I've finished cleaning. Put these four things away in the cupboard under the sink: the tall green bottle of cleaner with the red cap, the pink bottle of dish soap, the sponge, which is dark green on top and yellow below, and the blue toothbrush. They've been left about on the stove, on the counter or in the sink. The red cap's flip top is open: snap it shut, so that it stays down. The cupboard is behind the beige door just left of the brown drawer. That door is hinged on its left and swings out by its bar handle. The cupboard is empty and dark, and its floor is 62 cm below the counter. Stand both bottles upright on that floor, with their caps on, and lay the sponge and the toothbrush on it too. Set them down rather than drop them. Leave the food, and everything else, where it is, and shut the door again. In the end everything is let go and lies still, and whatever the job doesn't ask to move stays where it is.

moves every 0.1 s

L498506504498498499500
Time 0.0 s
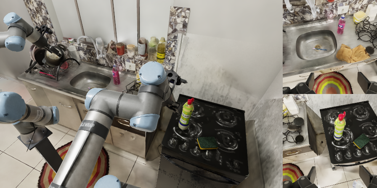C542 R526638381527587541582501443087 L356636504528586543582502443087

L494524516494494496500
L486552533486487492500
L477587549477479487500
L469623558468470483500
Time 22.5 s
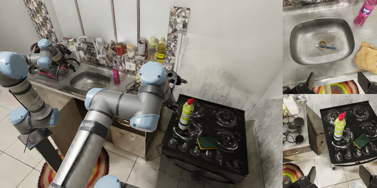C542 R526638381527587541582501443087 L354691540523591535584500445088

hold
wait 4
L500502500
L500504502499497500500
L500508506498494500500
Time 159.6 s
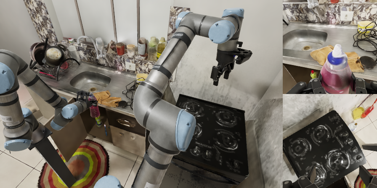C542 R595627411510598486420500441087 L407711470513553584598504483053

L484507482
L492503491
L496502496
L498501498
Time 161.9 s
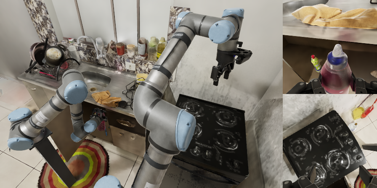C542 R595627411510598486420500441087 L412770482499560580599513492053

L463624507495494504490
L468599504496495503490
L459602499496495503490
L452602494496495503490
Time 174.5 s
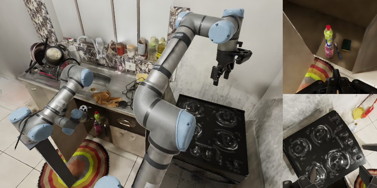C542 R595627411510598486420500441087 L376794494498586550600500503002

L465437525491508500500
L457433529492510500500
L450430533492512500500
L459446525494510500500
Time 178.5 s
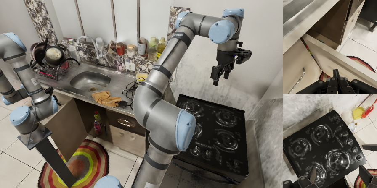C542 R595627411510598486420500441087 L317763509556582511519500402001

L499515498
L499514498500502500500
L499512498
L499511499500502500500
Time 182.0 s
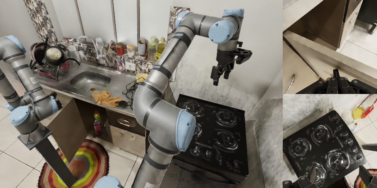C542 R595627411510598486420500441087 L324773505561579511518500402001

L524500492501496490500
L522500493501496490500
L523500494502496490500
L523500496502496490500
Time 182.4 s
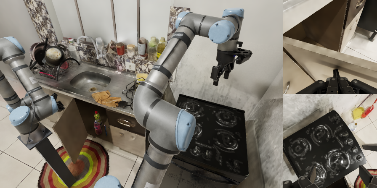C542 R595627411510598486420500441087 L330773504567573514521500402001

L525499496502496489500
L523499497502496490500
L523499498502496490500
L524499499502496490500
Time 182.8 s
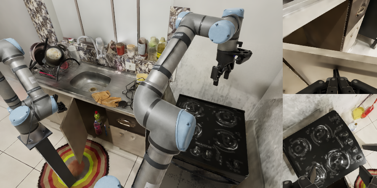C542 R595627411510598486420500441087 L335773504572567518524500403001

L525499500503496489500
L523499501502496490500
L523500502503496490500
L523500503503496490500
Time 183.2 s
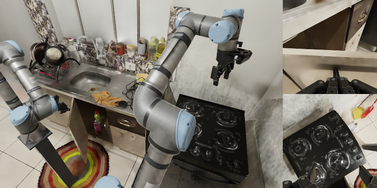C542 R595627411510598486420500441087 L341773504577560522527500404001

L524500504503496489500
L522499504503496490500
L523499506503496489500
L523499507503496489500
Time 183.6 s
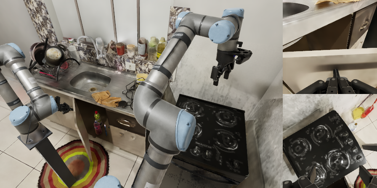C542 R595627411510598486420500441087 L346773505581553526531500405001

L523499508503496489500
L520500509503496490500
L520500510503496490500
L520500511503496490500
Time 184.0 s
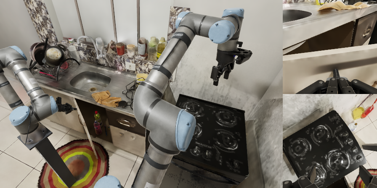C542 R595627411510598486420500441087 L351773507584545530534500406001

L520500512504496491500
L519500512503496491500
L517500512503496492500
L515500511503497493500
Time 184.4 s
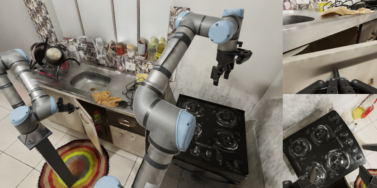C542 R595627411510598486420500441087 L355773510586538534537500407001

L513499511503497493500
L512499510502497494500
L511499510502497495500
L510500509502498495500
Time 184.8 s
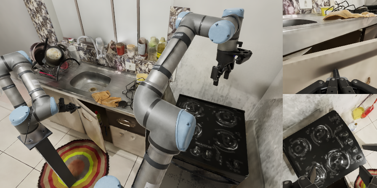C542 R595627411510598486420500441087 L358773513587532537540500408001

L508500507501498496500
L507500507501499496500
L507500506501499497500
L506500506501499497500
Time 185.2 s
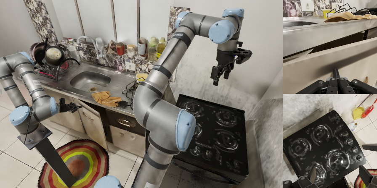C542 R595627411510598486420500441087 L360773515587529539541500409001

L506500506501499497500
L505500505501499497500
L505500505
L504499504
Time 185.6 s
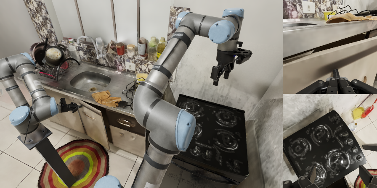C542 R595627411510598486420500441087 L361773516588527540542500409001

L504499504501499498500
L503499504
L503500504
L503500503
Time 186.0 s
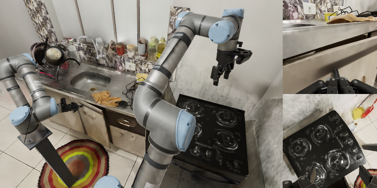C542 R595627411510598486420500441087 L361773517588525541542500409001

L503500503500499499500
L503500503500499498500
L503500503
L503500503
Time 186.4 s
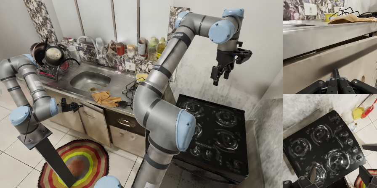C542 R595627411510598486420500441087 L362773518588524542543500410001

L503500503501499498500
L503500503
L503500503
L502499502
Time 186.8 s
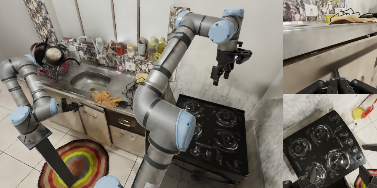C542 R595627411510598486420500441087 L362773519588523543544500410001

L502499501
hold
hold
hold
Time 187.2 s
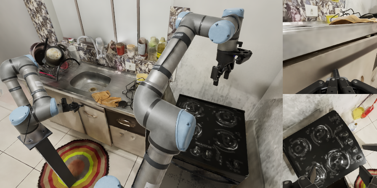C542 R595627411510598486420500441087 L363773519588523543544500410001

hold
L501500500
L502500501
L502500502
L501500502
L501500502
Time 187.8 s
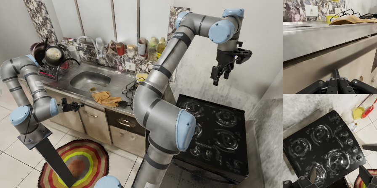C542 R595627411510598486420500441087 L363773519588523543544500410001

L501501502
hold
hold
L500500501
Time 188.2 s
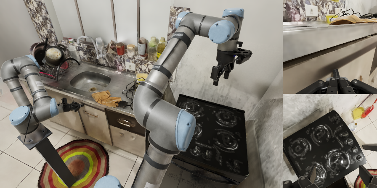C542 R595627411510598486420500441087 L364773520588523543544500410001

hold
L500500501
hold
L500500502
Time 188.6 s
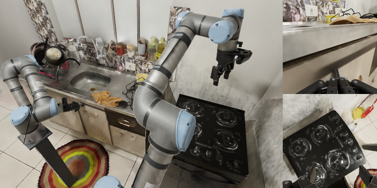C542 R595627411510598486420500441087 L364773520588523543544500410001

hold
hold
hold
hold
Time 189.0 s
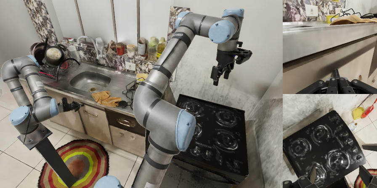C542 R595627411510598486420500441087 L364773520588523543544500410001

L501500501
hold
hold
hold
hold
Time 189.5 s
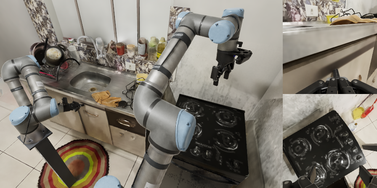C542 R595627411510598486420500441087 L364773520588523543544500410001

L500500501
hold
hold
L500500501
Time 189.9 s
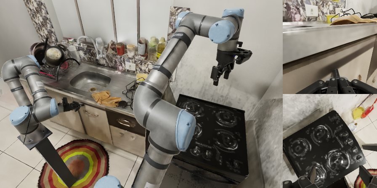C542 R595627411510598486420500441087 L364773521588523543544500410001

hold
L501500501
hold
L500500500
hold
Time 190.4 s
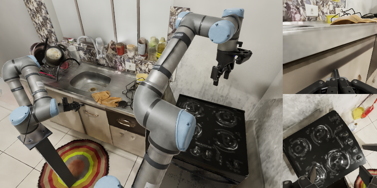C542 R595627411510598486420500441087 L364773521588523543544500410000

L499500499
hold
hold
L495494494
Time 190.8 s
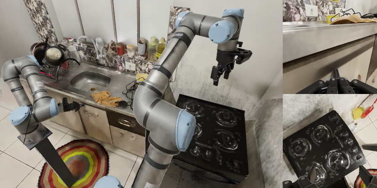C542 R595627411510598486420500441087 L364773520588522543544500410001

L491488487
L483477475500500500540
L477468464500500500540
L472461456500500500540
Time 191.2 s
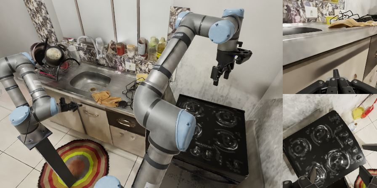C542 R595627411510598486420500441087 L360769516588523543544500410004

L470456450500500500540
L472457452500500499540
L474459455500500499540
L482470467500500499540
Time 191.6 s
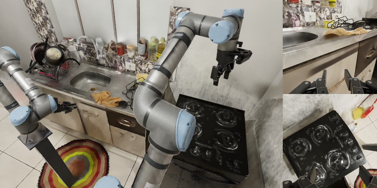C542 R595627411510598486420500441087 L353760505587523543544500410042

L489480478500500499540
L495488487500500500540
L498494493500500500534
L499497497500500500520
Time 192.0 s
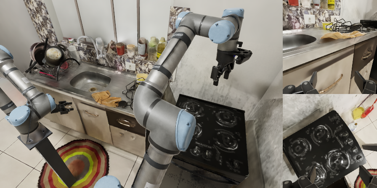C542 R595627411510598486420500441087 L351756501588523543544499410080

L500498498500500500510
L500499499500500500506
hold
hold
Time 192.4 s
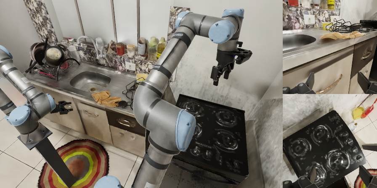C542 R595627411510598486420500441087 L351755500588523543544499410088

hold
hold
hold
hold
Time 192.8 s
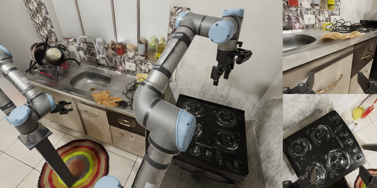C542 R595627411510598486420500441087 L351755500587523543544500410088

hold
hold
hold
hold
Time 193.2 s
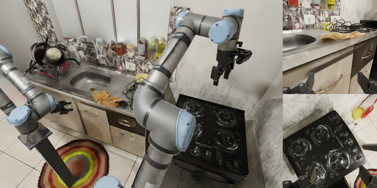C542 R595627411510598486420500441087 L351756500587523543544500410087

hold
hold
hold
hold
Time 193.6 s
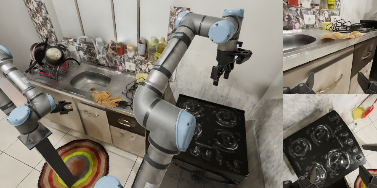C542 R595627411510598486420500441087 L351756500588523543544500410087

done
